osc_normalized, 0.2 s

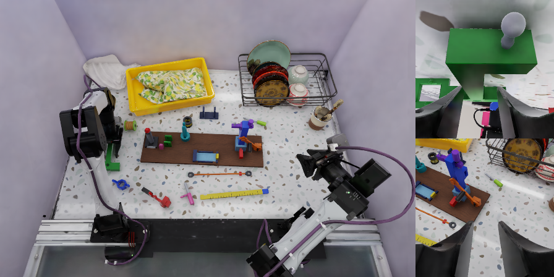R 191 -296 245, 88 41 -22, 43 -91 1, 32. L 294 393 22, -38 11 -92, 9 -98 -15, 44. Camera -159 8 966, 49 -1 -87, 0 -100 1

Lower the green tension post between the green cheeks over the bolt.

[0.000, 0.000, 0.000, 0.000, 0.000, 0.000, 0.23, 0.002, 0.000, 0.002, 0.000, 0.000, 0.000, -0.03]
